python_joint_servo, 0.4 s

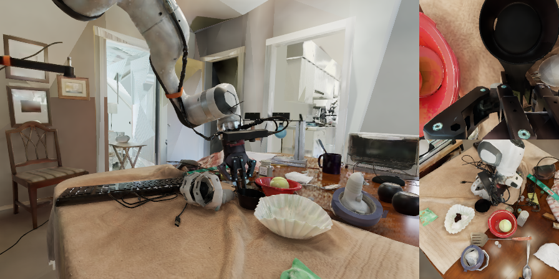R joints 17 47 -14 -89 -10 131 -49, 686 19 30, -3 -30 -95, -90 42 -11, 20. Camera 168 -378 244, 68 73 -9, 73 -68 2
arm.servo_j([0.303, 0.825, -0.236, -1.551, -0.182, 2.286, -0.863])
arm.gripper.move(0.020)

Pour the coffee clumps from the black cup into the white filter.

arm.servo_j([0.299, 0.833, -0.228, -1.537, -0.194, 2.279, -0.857])
arm.gripper.move(0.032)
